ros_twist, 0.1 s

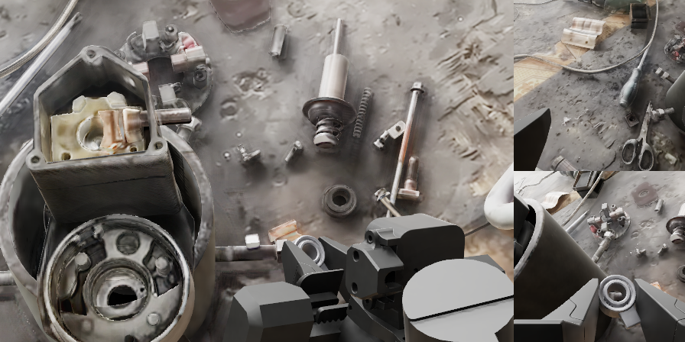R 451 -65 136, 66 55 -51, 35 -82 -45, 19. L 350 281 270, 75 -3 -66, -3 -100 1, 85. Camera 194 -62 1005, 34 4 -94, 12 -99 0

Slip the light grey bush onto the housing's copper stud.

right_twist: {linear: {x: -0.007, y: 0.014, z: 0.042}, angular: {x: 0.38, y: 0.16, z: -0.10}}
right_gripper: {position: 0.000}
left_twist: {linear: {x: 0.000, y: 0.000, z: 0.000}, angular: {x: 0.00, y: 0.00, z: 0.00}}
left_gripper: {position: 0.086}
